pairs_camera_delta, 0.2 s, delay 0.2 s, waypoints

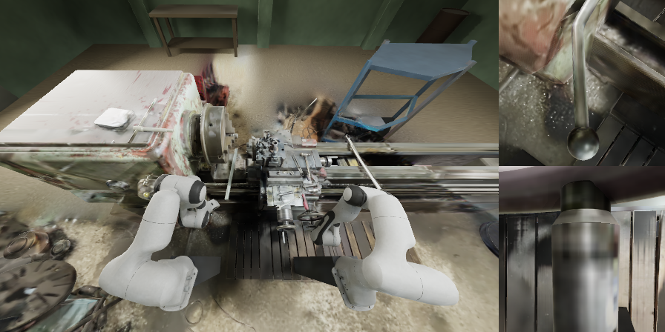R 509 516 1184, -15 55 82, 99 7 13, 9. L -326 370 1175, -6 47 88, 82 -48 31, 7. Camera 962, 0 -53 -85

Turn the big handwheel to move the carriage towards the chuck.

R: position x=+43 y=-28 z=-42 rotation rx=-0.1 ry=+0.4 rz=-0.1 grip=-3 | L: position x=+0 y=+0 z=+0 rotation rx=-0.4 ry=+0.2 rz=-0.2 grip=+2
